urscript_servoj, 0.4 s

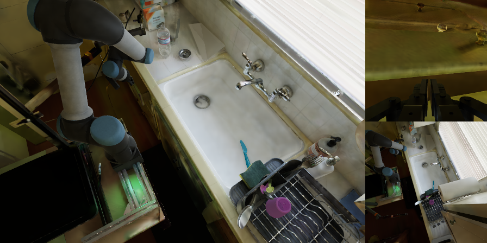R joints -133 -61 118 1 88 39, 215 441 138, 34 42 -84, -22 91 36, 4. Camera 80 -459 1121, 24 42 -87, 87 -49 0
servoj([-2.3186, -1.0609, 2.0517, 0.0173, 1.5376, 0.6760])
rq_move(242)

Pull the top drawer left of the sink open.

servoj([-2.3391, -0.9449, 1.9972, 0.0422, 1.6921, 0.5512])
rq_move(251)
